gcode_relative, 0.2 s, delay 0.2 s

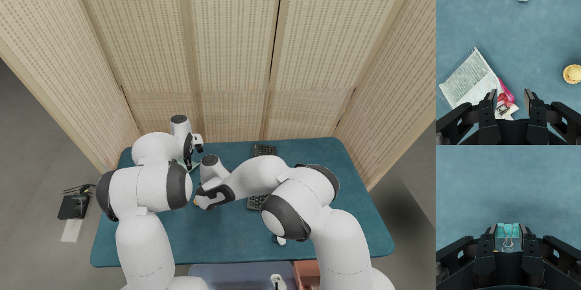R 461 153 45, -2 3 -100, -98 -21 1, 29. L 613 278 142, 3 2 -100, -95 -32 -3, 39. Camera -76 73 1077, 66 4 -75, 3 -100 -3

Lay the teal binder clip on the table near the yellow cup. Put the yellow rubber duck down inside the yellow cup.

T1 G91 G1 X-0.2 Y-0.3 Z-5.5 A0.0 B0.1 C-0.2 S0.3
T2 G91 G1 X5.7 Y1.7 Z0.5 A-0.1 B0.2 C0.0 S38.6
